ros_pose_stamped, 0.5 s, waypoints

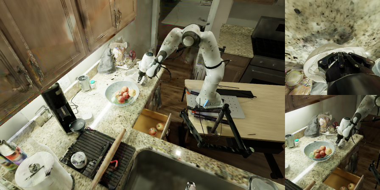R 606 -180 16, 29 -8 -96, 15 99 -4, 0. Camera 439 1014 1027, 8 -71 -70, -99 -11 0
pose: {position: {x: 0.6057, y: -0.1802, z: 0.0161}, orientation: {x: 0.072, y: 0.986, z: -0.029, w: 0.147}}
gripper: {position: 0.0000}

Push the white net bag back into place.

pose: {position: {x: 0.5890, y: -0.1651, z: 0.0111}, orientation: {x: 0.077, y: 0.987, z: -0.028, w: 0.137}}
